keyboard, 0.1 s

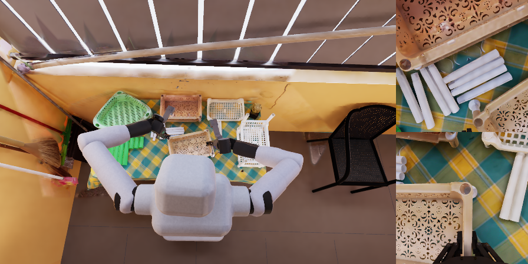R 95 1248 337, -22 93 30, 97 16 20, 13. L -194 1225 362, 0 100 1, 92 0 -39, 0. Camera 1309, 1 95 31, 100 -1 0

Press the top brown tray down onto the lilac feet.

R> x13
